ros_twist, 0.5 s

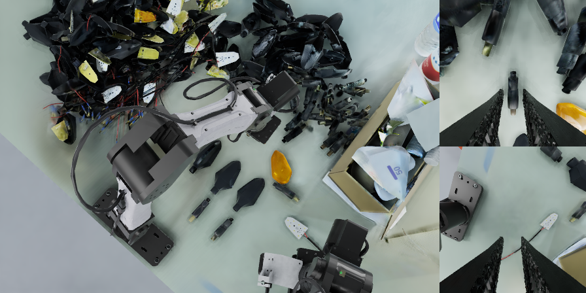R 149 -138 112, -9 9 -99, 86 51 -3, 31. L 364 141 15, 19 2 -98, 5 -100 -1, 33. Camera 77 6 1052, 18 15 -97, 65 -76 0

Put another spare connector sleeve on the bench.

right_twist: {linear: {x: 0.000, y: 0.000, z: 0.001}, angular: {x: 0.00, y: 0.00, z: 0.00}}
right_gripper: {position: 0.032}
left_twist: {linear: {x: 0.000, y: 0.000, z: 0.000}, angular: {x: 0.00, y: 0.00, z: 0.00}}
left_gripper: {position: 0.032}
